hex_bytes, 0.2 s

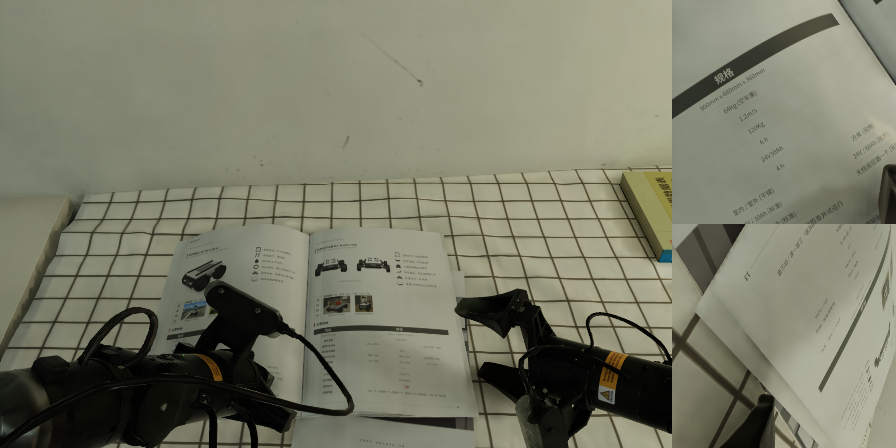R 152 513 270, -71 45 55, -34 -89 29, 100. L -100 524 230, 26 87 41, 85 -1 -53, 0. Camera 578, -2 74 67, 100 3 0

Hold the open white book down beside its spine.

8117E483B8008008000007DD809842800800800FFF
